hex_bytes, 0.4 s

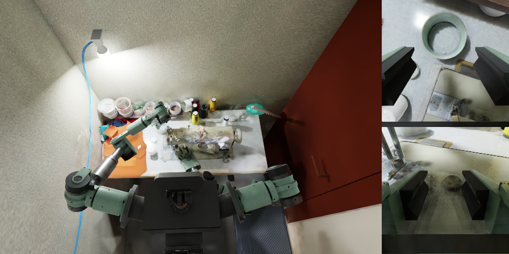R -61 1408 586, -34 40 85, 93 0 37, 35. L -210 1294 731, -10 97 23, 93 1 36, 57. Camera 1428, -1 88 48, 100 1 0

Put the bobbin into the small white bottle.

8487F08FB8008007FF859827CAB6F87088ECAC135A
